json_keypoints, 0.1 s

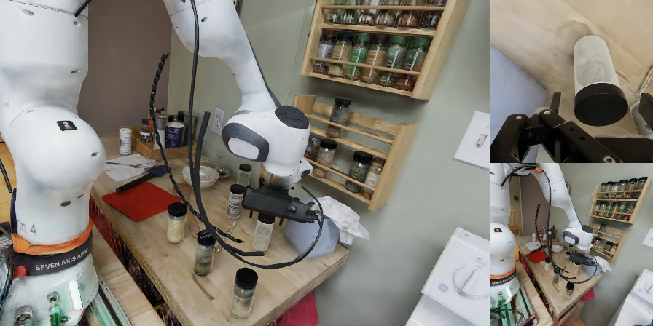R 460 -140 95, 31 22 -93, -57 82 1, 80. Camera -99 -521 510, 70 62 -36, 70 -69 17
{"arm": {"points": [423.1, -166.4, 206.6, 488.3, -180.9, 95.2, 431.1, -99.2, 95.7]}}

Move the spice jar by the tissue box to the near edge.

{"arm": {"points": [423.1, -166.2, 206.7, 476.6, -164.2, 95.3, 442.8, -115.9, 95.6]}}
